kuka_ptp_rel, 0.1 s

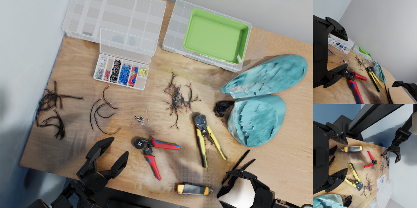R joints 35 -31 -22 -110 3 -13 87, 199 -263 83, 4 75 -66, 100 -3 2, 92. L joints 52 20 -8 -118 -49 -18 15, 261 106 125, 89 -43 -14, -38 -54 -75, 92. Camera 293 74 843, 17 -6 -98, 25 -96 10

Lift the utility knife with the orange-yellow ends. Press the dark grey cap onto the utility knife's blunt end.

R: PTP_REL {A1 0.66, A2 -1.74, A3 0.96, A4 0.22, A5 -0.28, A6 -1.28, A7 -1.02}
L: PTP_REL {A1 0.60, A2 0.90, A3 -0.26, A4 -1.56, A5 0.31, A6 2.00, A7 -1.49}
